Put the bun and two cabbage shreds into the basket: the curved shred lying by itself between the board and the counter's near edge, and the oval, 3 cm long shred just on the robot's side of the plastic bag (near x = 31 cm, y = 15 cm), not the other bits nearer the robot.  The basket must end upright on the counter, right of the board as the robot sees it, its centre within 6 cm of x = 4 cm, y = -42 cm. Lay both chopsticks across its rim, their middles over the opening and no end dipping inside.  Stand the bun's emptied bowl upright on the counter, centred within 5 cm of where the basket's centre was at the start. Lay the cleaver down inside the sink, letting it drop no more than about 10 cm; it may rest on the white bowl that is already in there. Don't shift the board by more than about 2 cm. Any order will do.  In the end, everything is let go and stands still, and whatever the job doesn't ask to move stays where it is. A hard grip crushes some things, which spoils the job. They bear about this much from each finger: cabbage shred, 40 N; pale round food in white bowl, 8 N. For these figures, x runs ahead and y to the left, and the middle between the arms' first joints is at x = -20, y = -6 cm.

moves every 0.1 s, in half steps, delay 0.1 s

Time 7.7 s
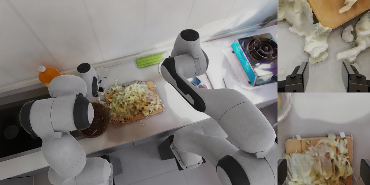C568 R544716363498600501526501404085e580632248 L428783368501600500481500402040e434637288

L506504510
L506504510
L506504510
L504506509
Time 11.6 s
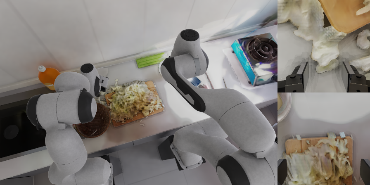C568 R544716363498600501526501404085e580632248 L429790371500600499483499401040e434642295

L497516505
L499516504
L499518504
L500518502
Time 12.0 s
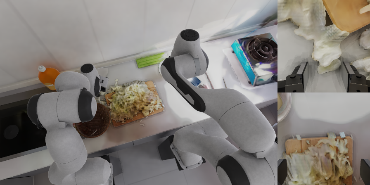C568 R544716363498600501526501404085e580632248 L429792371500600500483500401040e434643296

L500500500
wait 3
L500498498
L501496496
L501496496
L501496496
L501496496
L501496496
L501496496
L501496496
L501496496
L501496496
L501494496
L501492496
L501492496
L501492496
L501492496
L501492496
L501492496
L501492496
L501492496
L501492496
L501494494
L500492494
L500492494
L498492493
L498494493
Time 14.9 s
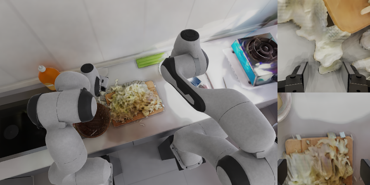C568 R544716363498600501526501404085e580632248 L429791372500600500483500402040e434642296

L498496491
L498498491
L500500494
L499502496
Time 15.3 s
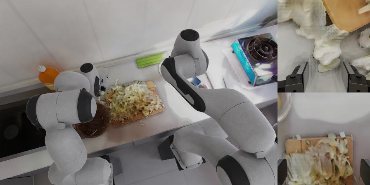C568 R544716363498600501526501404085e580632248 L429790371500600499483499402040e434642295

hold
hold
hold
hold
L500500502502500500460
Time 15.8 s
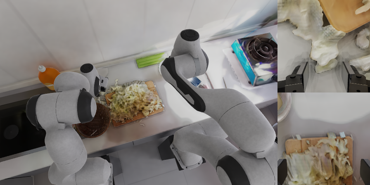C568 R544716363498600501526501404085e580632248 L429790370500600499483499402040e434642295

L500500502502500500460
L500500502502500500461
L500500502502500500476
L500504498500500500491
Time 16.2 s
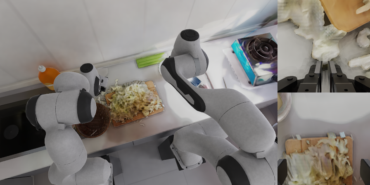C568 R544716363498600501526501404085e580632248 L429790371500600500482500402002e434642295

L500506500
L500504502
L500504502
L500504502
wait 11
L500502502500500500538
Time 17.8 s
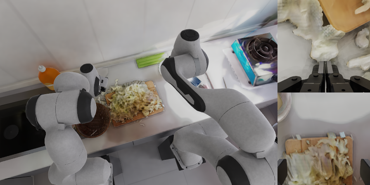C568 R544716363498600501526501404085e580632248 L429790370500600500482500402002e434642295

L500502502500500500538
L500502502500500500538
L502504500500500500524
L502500500498500500512
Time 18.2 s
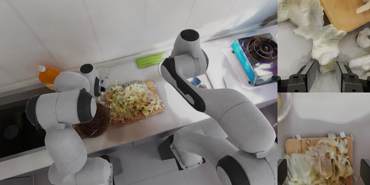C568 R544716363498600501526501404085e580632248 L429791371500600500482500402039e434642295

hold
hold
hold
hold
hold
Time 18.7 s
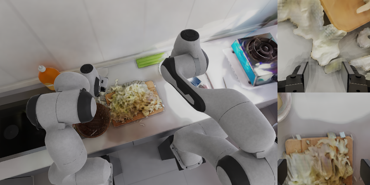C568 R544716363498600501526501404085e580632248 L429791371500600500482500402039e434642295

hold
hold
hold
hold
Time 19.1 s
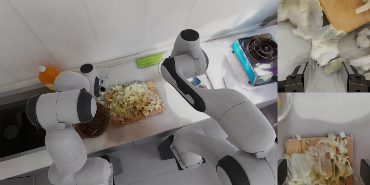C568 R544716363498600501526501404085e580632248 L429791371500600499482499402039e434642295

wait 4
L501502502
L500504506
L496504507
L489506510
L481504510
L471504509
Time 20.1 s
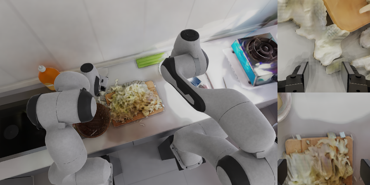C568 R544716363498600501526501404085e580632248 L428791372500600499482499402039e434642296

L466504506
L462504503
L467504500
L475504500
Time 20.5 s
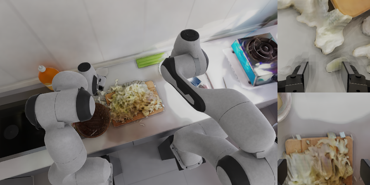C568 R544716363498600501526501404085e580632248 L424791373500600500482500402039e432643296

L484492498
L490482498
L494472490500506500500
L498462483500514500500
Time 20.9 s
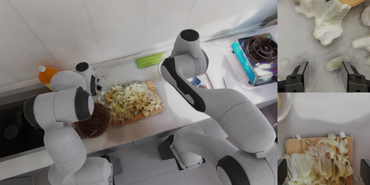C568 R544716363498600501526501404085e580632248 L423790373500600499481499402039e432642295

L498464475502518500500
L500466469502518500500
L500474469502514500500
L500480469500508500500
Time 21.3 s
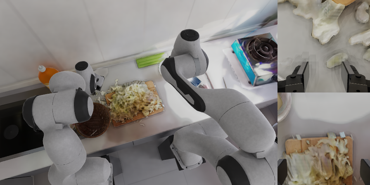C568 R544716363498600501526501404085e580632248 L423788372500600499473500404039e431641294

L498484475
L497484479
L497484479
L497484479
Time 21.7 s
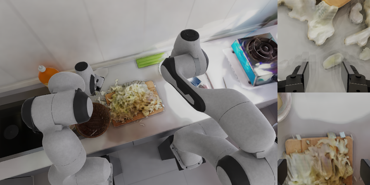C568 R544716363498600501526501404085e580632248 L423787371500600499472499404039e431640293

L499486481
L497488487
L500492494
hold
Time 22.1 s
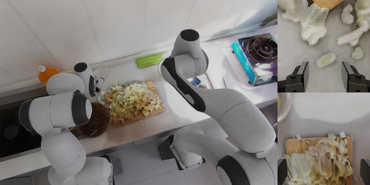C568 R544716363498600501526501404085e580632248 L423785369500600499472500404039e431639291

hold
L501506504
L499506504
L499506504
L499506504
L499506504
L499506504
L499506504
L499506504
L499506504
L499504506
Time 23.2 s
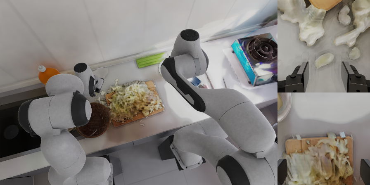C568 R544716363498600501526501404085e580632248 L423785368500600499471499404039e431639290

L499502506
L500500508
L500500506
L499500506
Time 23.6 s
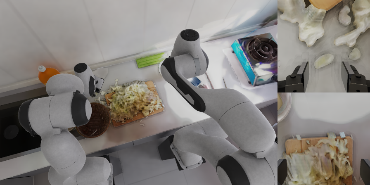C568 R544716363498600501526501404085e580632248 L423786369500600499472500404039e431639291

hold
hold
hold
hold
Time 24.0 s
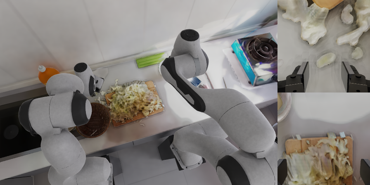C568 R544716363498600501526501404085e580632248 L423786369500600499472500404039e431639291

hold
L502500500500508500507
L503502503500516500507
L505506505500520500507
L506512508500522500500
L505514505500518498500
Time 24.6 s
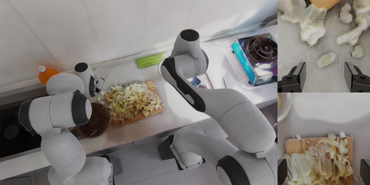C568 R544716363498600501526501404085e580632248 L423786369499600499466499406046e431639292

L503516505500514498500
L501518504500510498500
L501514502500508498500
L501516502
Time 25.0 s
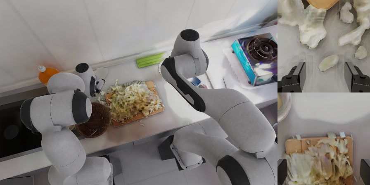C568 R544716363498600501526501404085e580632248 L423789370499600500462499407046e431641293

L501516502
L501512502
L501514504
L501516504
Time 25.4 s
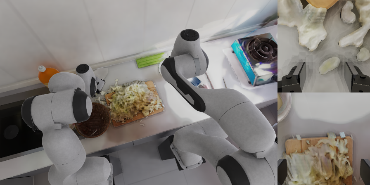C568 R544716363498600501526501404085e580632248 L423791370499600500462500407046e431642295

L501512504
L501514502
L501516502
L501516502
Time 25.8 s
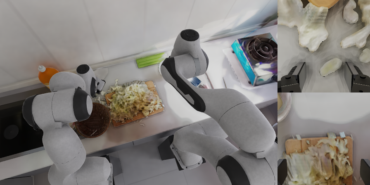C568 R544716363498600501526501404085e580632248 L423792370500600500462500408046e430643296

L500500500500500500500
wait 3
L501498494500502500500
L502494490500504498500
L502494490
L502494490
L502494490
L502494490
L502494490
L502494490
L502494490
L502494490
L502494490
L502492490
L502490490
L502490490
L502490490
L502490490
L502490490
L502490490
L502490490
L502490490
L502490490
L502490490
L502488490
L502488490
L502488490
L502488490
L502488490
L503488488
L503490488
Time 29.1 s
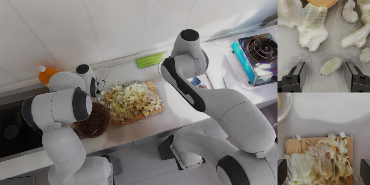C568 R544716363498600501526501404085e580632248 L423791370500600500460500408046e430642295

L502492490
L502496492
hold
hold
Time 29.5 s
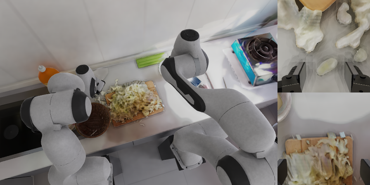C568 R544716363498600501526501404085e580632248 L423790369500600500460500408046e430641294

hold
L501502504
L501502504
L501502504
L501502504
L501502504
L501502504
L501502504
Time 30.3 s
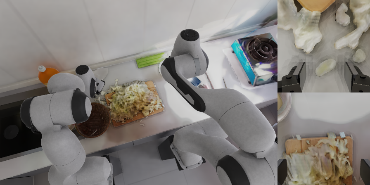C568 R544716363498600501526501404085e580632248 L423790369500600500460500408046e430641294

L501502504
L501502504
L501502504
L501502504
L501502502
L500504502
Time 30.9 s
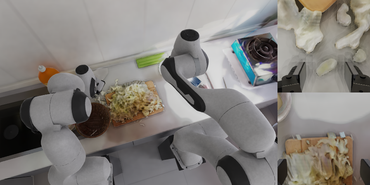C568 R544716363498600501526501404085e580632248 L424790369500600500460500408046e430641294

L500504500
L500504500
L500508500
L500514500
L500512500
L500510502
L499506504
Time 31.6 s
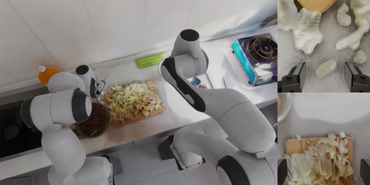C568 R544716363498600501526501404085e580632248 L424791369500600499460500408046e430642295

L499502504
hold
hold
L500500502500500500460
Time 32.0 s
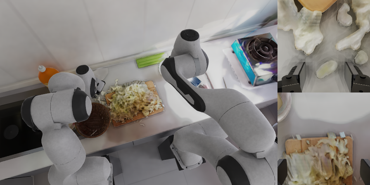C568 R544716363498600501526501404085e580632248 L424792369500600499460500408046e430642295

L500500502500500500460
L500500500500500500460
L499502498500500500470
L499504496500500502478
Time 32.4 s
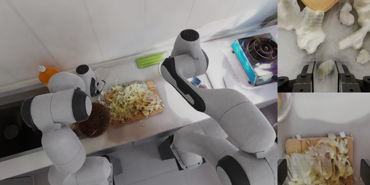C568 R544716363498600501526501404085e580632248 L424791369500600500460500408022e430642295

L499502498500500502478
L499502498500500502478
L499502498
L499502498
L499502498
L499502498
L499502498
L499502498
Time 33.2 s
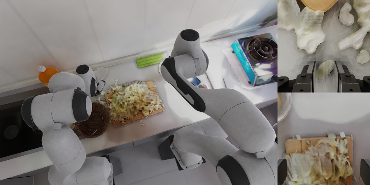C568 R544716363498600501526501404085e580632248 L424791369500600500460500408022e430642295

L499502498
L499502498
L499502498
L499502498
L499502498
L499502498
L499488496
L500474494
L500434477500502500490
L500392461
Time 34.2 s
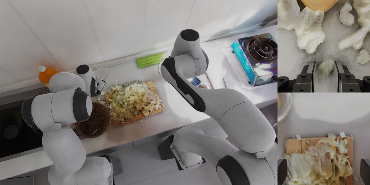C568 R544716363498600501526501404085e580632248 L424791369500600500460500408022e431640293

L500366426500506500490
L502352395502506500490
L501384405502506500490
L498408396502508500490
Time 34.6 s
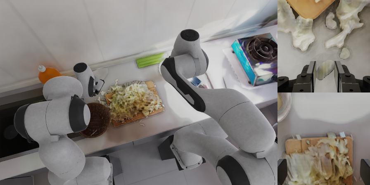C568 R544716363498600501526501404085e580632248 L425775360500600499460499408022e432633279

L493432397502510500490
L492444395502510500490
L487460389502508500490
L484472384502508500490
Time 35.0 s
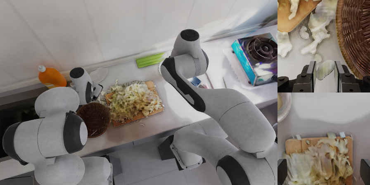C568 R544716363498600501526501404085e580632248 L424770348500600499458499409022e433627265

L483482382502508500490
L481504390504508501490
L482522400504508501490
L483534413506506501490
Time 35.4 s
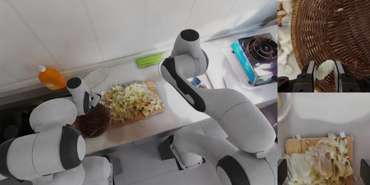C568 R544716363498600501526501404085e580632248 L423772335501600498457498410022e433626258

L487524439504506501490
L488528460504506501490
L489530477504506501490
L489534485504506501490
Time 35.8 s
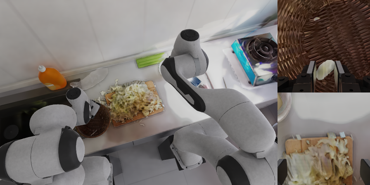C568 R544716363498600501526501404085e580632248 L422778327501600499457500410022e433626259

L489540487
L489538487
L490532489
L490526491
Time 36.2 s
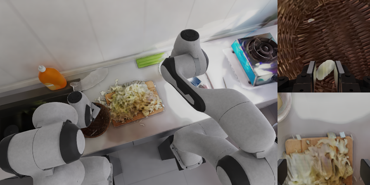C568 R544716363498600501526501404085e580632248 L422783325500600499456499410022e432627264

L491520494
L491518494
L491516494
L491514496
